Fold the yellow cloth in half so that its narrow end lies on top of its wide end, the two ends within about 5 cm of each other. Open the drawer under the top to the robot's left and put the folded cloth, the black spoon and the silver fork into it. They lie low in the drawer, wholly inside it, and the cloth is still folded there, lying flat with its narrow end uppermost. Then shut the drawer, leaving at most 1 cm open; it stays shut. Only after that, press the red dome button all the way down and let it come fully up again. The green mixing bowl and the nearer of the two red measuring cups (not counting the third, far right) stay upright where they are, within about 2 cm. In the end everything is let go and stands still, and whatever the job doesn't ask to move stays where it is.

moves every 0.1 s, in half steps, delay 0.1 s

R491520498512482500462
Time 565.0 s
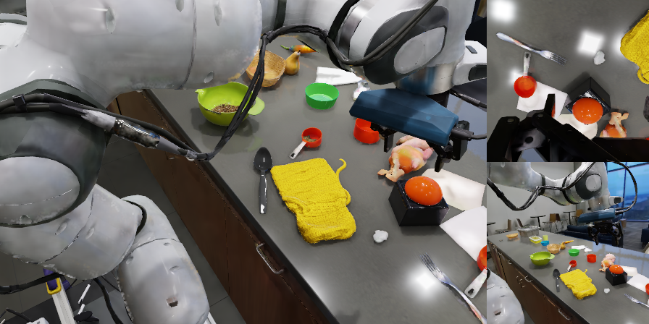C544 R575614369521598501429514569088e452546316

R481540496524464497462
R473556495538446497464
R464562493546438495475
R456562496549434493485
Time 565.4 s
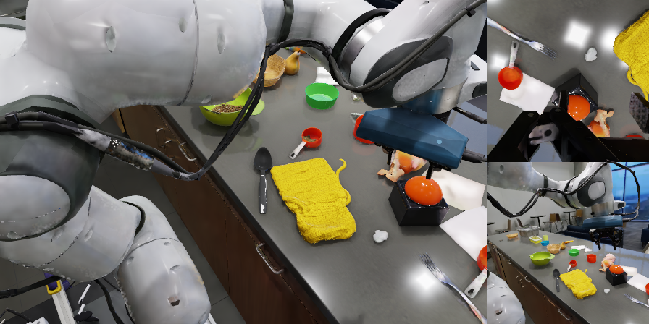C544 R574619369519597514419507558060e451547313

R454560505551432492495
R452566513549436491500
R454570517547440491500
R452594525543444492500
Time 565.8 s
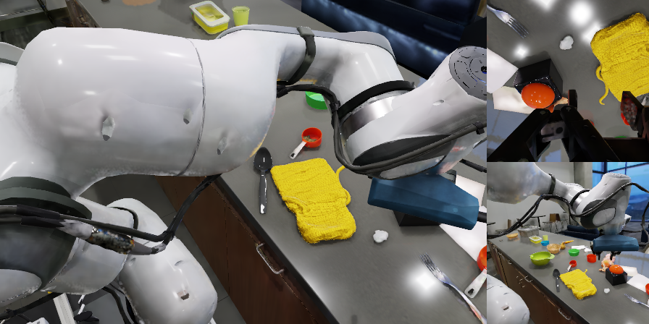C544 R570629367511591540405498530050e451550302

R449616530541446492500
R448642538540448494500
R449660542538448495500
R458662545533452494500
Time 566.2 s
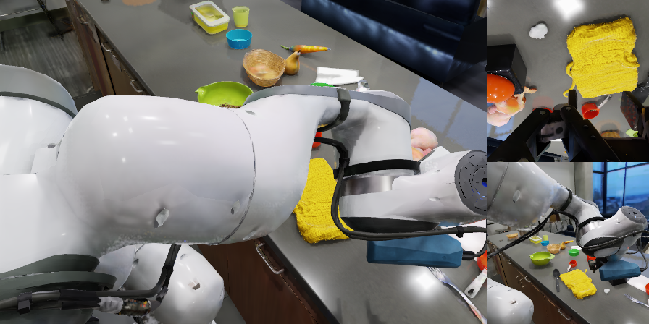C544 R563647370498581559400496503050e459552294

R467658543529456494500
R480628536523464494500
R491602528517470493500
R505560515511482492500
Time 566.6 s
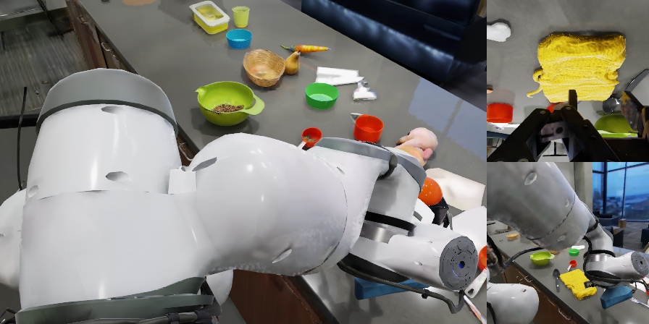C544 R555669376484570569402497480050e476553294

R516526507507490493500
R519506503503496493500
R518498501503500493500
R515496501
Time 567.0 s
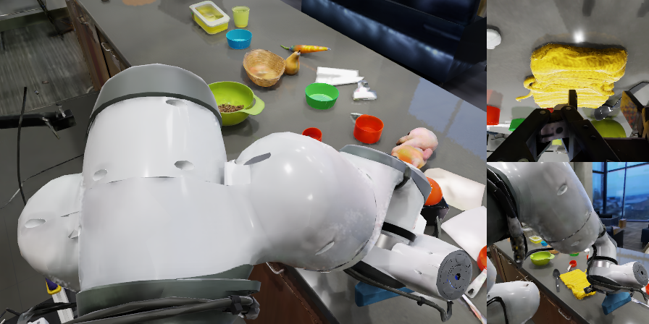C544 R555675377480569570403498474050e484553296

R513498502
R510500500
R506500501
hold
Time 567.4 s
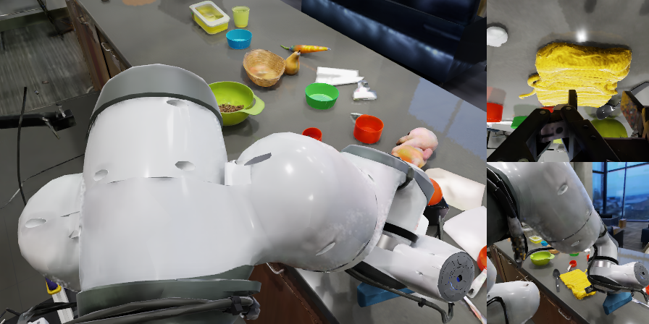C544 R556675377482568571403500475050e484553296

hold
hold
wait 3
R496518513
R495534525
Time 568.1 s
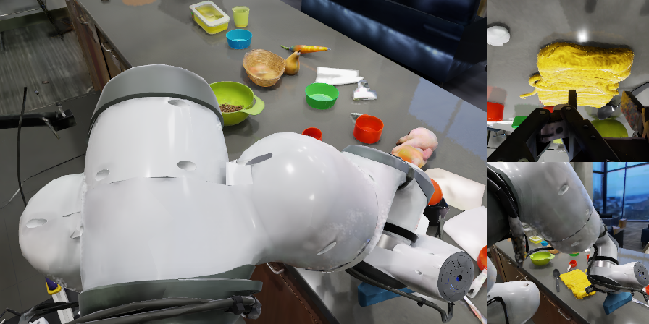C544 R556675377482568571403501475050e485553297

R489550539
R486558545
R484554544
R483546540
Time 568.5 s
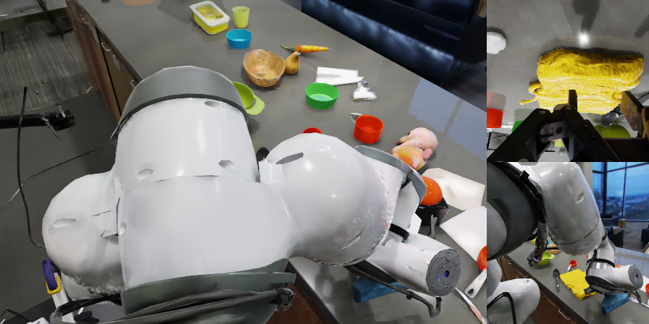C544 R556681382483569570403501475050e491555298

R484536536
R486532533
R488520523506500501500
R489512516507500503500
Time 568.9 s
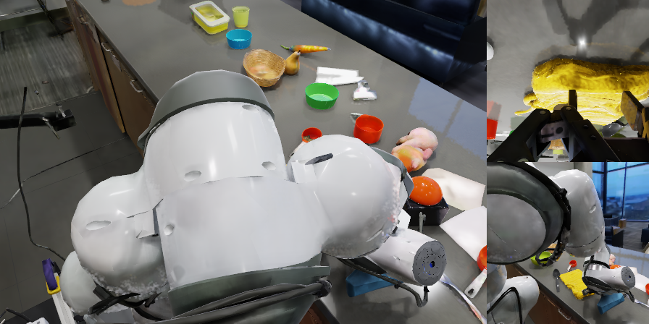C544 R555687387482570569403501474050e496557300

R492504510506500501500
R495502505
R495502505
R494502503
